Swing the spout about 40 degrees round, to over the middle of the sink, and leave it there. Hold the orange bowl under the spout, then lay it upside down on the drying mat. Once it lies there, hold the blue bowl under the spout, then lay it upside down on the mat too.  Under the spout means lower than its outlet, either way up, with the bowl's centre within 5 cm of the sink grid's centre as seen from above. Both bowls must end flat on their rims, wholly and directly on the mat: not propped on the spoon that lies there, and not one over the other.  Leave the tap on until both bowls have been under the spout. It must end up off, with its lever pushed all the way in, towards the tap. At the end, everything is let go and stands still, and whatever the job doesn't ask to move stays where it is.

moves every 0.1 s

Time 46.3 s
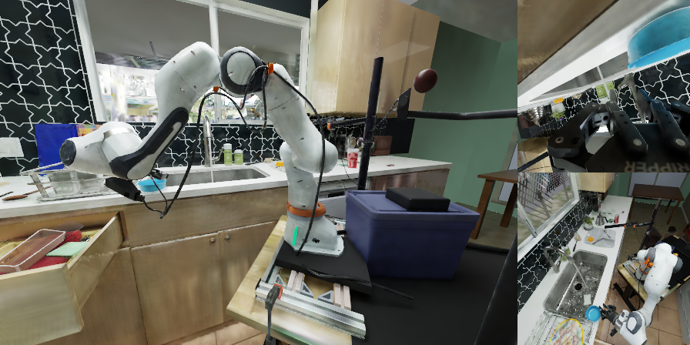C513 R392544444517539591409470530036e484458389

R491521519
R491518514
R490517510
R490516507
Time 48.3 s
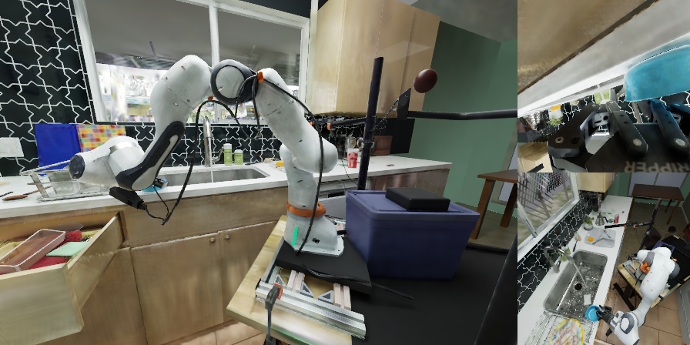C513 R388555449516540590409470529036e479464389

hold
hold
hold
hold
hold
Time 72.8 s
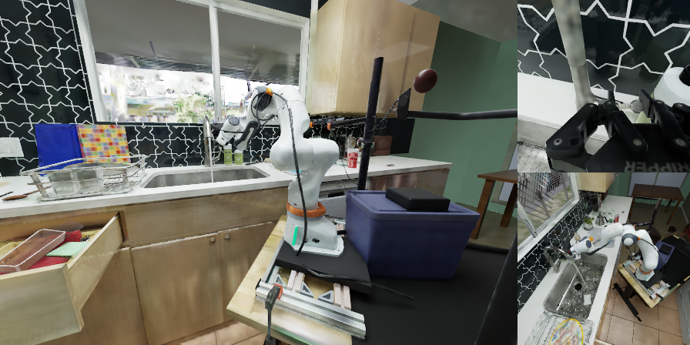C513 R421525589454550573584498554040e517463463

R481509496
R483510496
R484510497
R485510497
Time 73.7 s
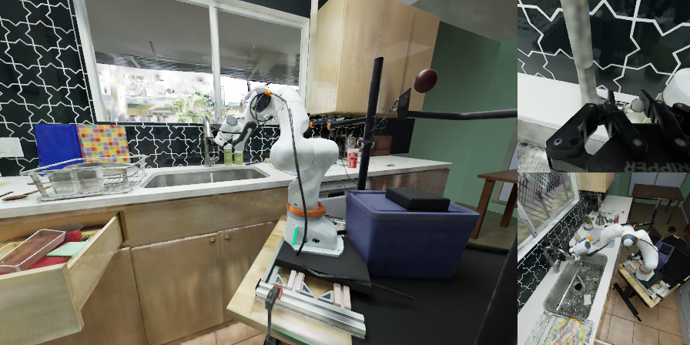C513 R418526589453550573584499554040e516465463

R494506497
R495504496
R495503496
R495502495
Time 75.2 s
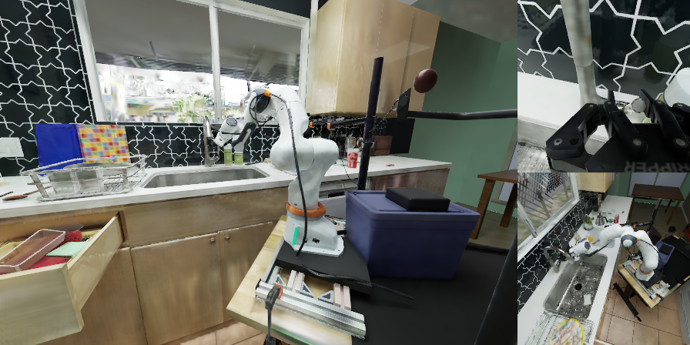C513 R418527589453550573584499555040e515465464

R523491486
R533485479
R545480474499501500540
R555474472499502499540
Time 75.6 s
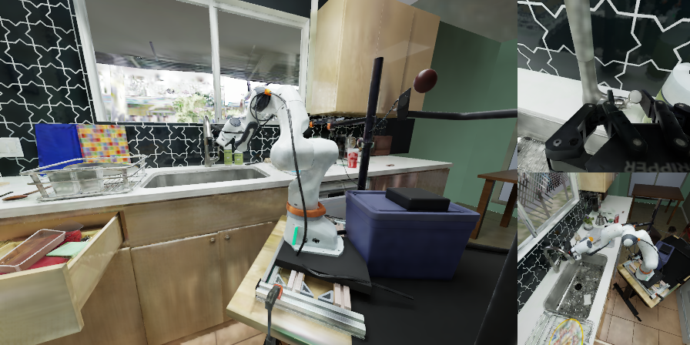C513 R421526586450549571582501558047e516463462

R557472475500503499540
R559473478500504498536
R558477481500504498526
R553481484499504498517
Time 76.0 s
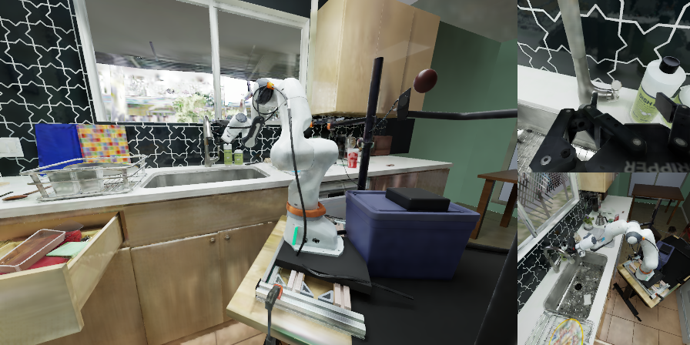C513 R430520581450549571582500558084e520455456

R547484485499503499508
R542486487499503499500
R537489489499503499500
R535489491500503499500
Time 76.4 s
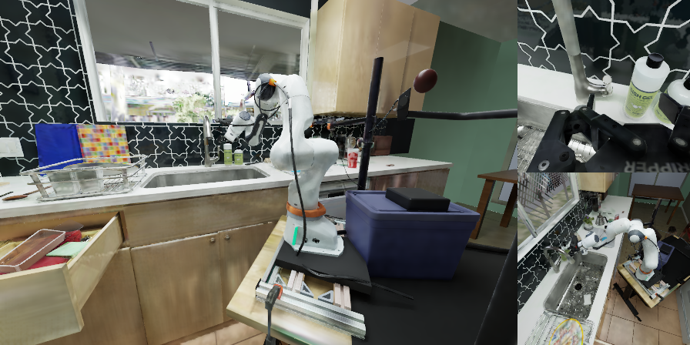C513 R436518579450550571582501557088e522452452

R533489492
R533489492
R534489492
R534488492
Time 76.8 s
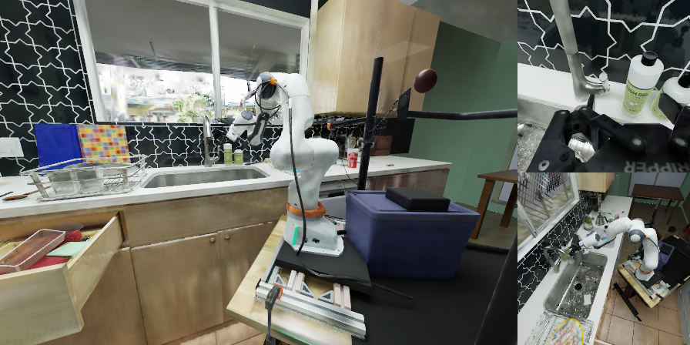C513 R439517578450550571582501557088e523451451

R531489492500503498500
R527490493500503498500
R524491493
R524491494
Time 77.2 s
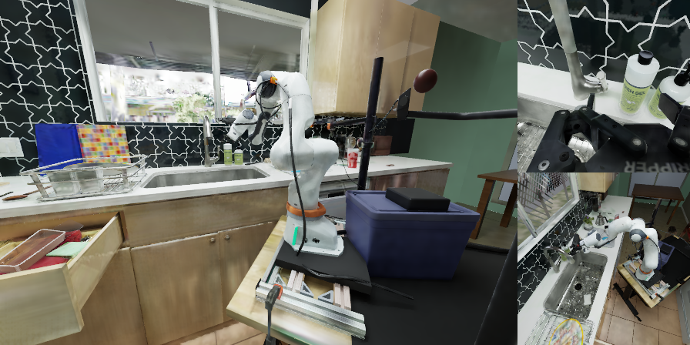C513 R440517577450550571582501557088e524450450

R523492495
R523492496
R521492497
R515493498
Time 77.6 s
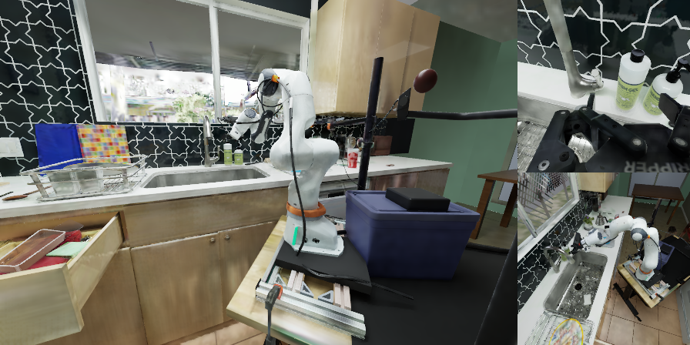C513 R445515576451550572583501556088e526448448

R508496498
hold
R498502501
R498502502
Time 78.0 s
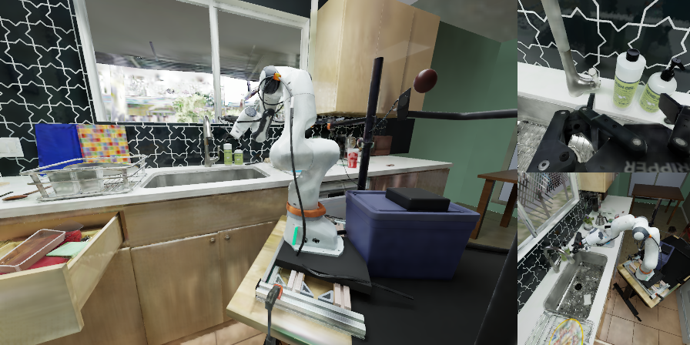C513 R446514575453550572584500555088e527447446

R499501503
R500501503
R500501503
R499501503
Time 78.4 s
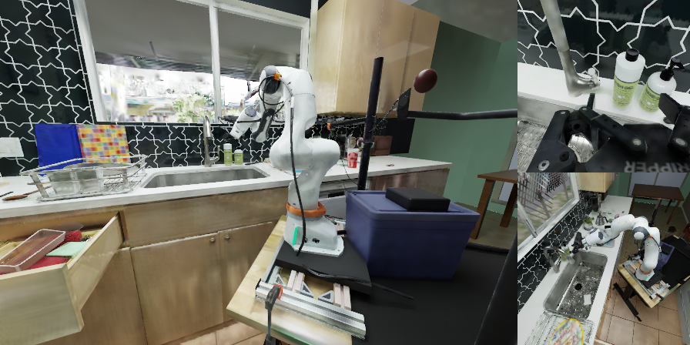C513 R447514576453550572584500554088e527447447

R498501502
R497501502e495502502
R498501502e495502501
R498501502
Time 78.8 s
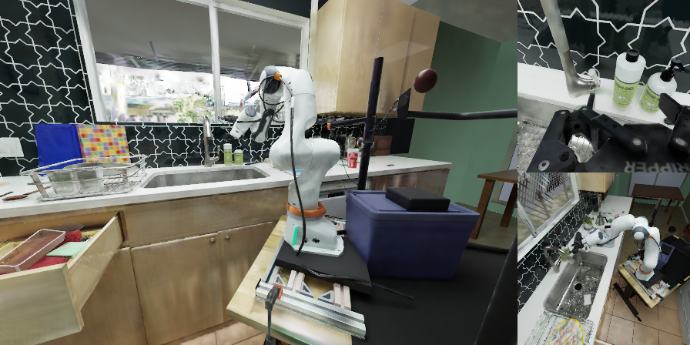C513 R446514576453550572584500555088e527447447

R499501501e495501501
Re495501500
Re494501499
Re494500499
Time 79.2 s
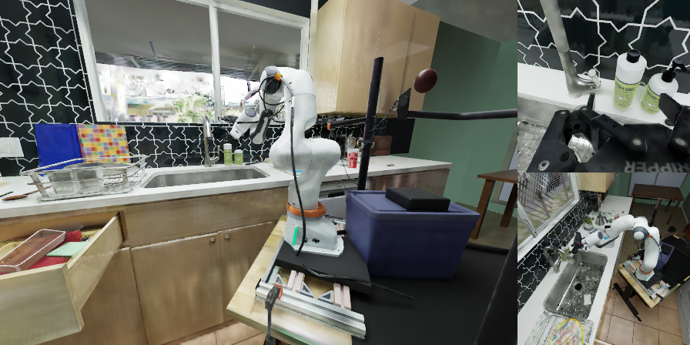C513 R446515576452550572583500555088e528447447

Re493500499
R501499499e493501499
R502498499e492501499
R502498499e492501499
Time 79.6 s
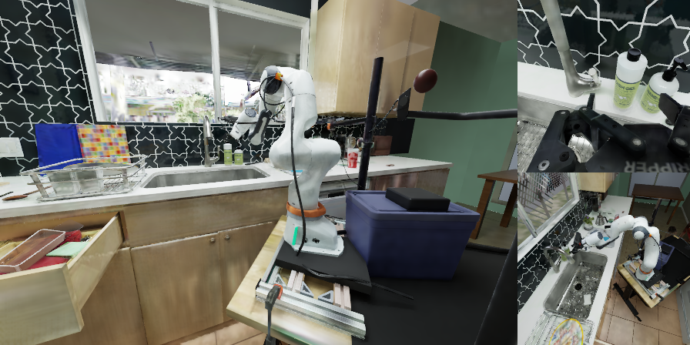C513 R446515576452551572583500555088e528447447

R502497499e492501499
R501497499e491501499
R500498499e491501499
Re491502500
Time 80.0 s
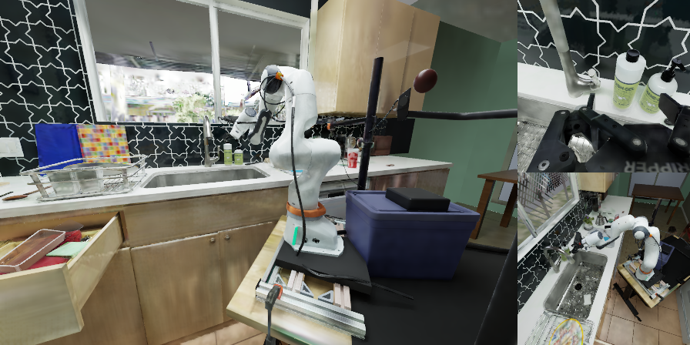C513 R446514576453550572584500555088e528447447

Re491502501
Re491503502
Re491503502
Re491503502
Re491503502
Re491503502
Re491503502
Re491503502
Re491503502
Re491503502
Re491503502
Re491503502
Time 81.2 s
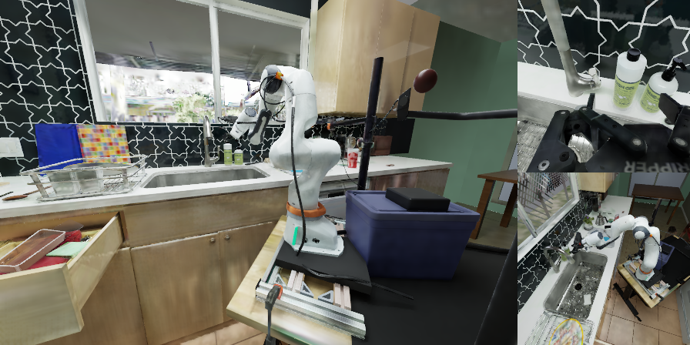C513 R446515576453551572584500555088e528447446

Re491503502
Re491503502
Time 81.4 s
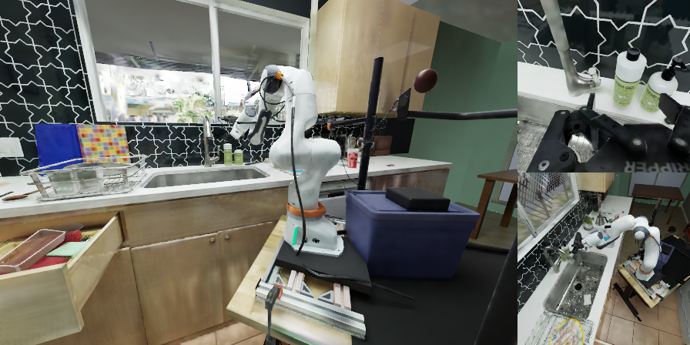C513 R446515576453551572584500555088e528447446

done
